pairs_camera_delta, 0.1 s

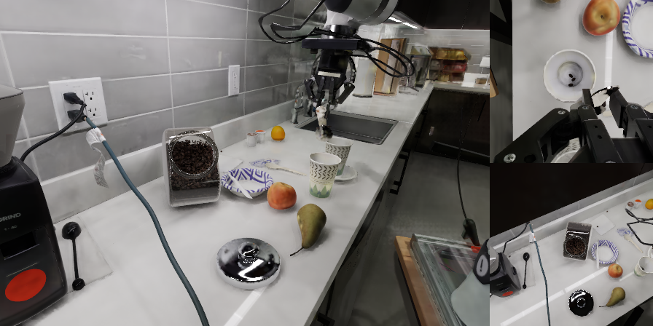R 212 -135 788, -17 97 17, -84 -23 48, 24. Camera 413, 3 -92 -40

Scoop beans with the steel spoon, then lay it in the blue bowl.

position x=+2 y=+4 z=+1 rotation rx=+1.5 ry=+0.9 rz=-0.3 grip=-24
